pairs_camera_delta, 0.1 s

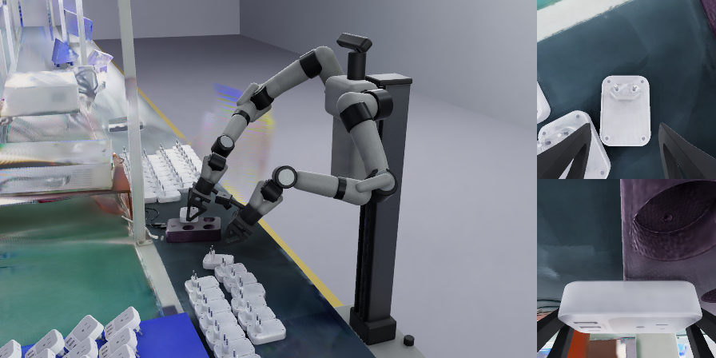R -262 114 1907, -49 84 24, 11 33 -94, 82. L -119 173 1659, -64 68 34, 13 -35 93, 53. Camera 819, 0 -94 -34

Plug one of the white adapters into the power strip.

R: position x=+0 y=+0 z=+0 grip=-41 | L: position x=-4 y=+4 z=+1 rotation rx=-0.1 ry=+0.0 rz=+0.2 grip=+1
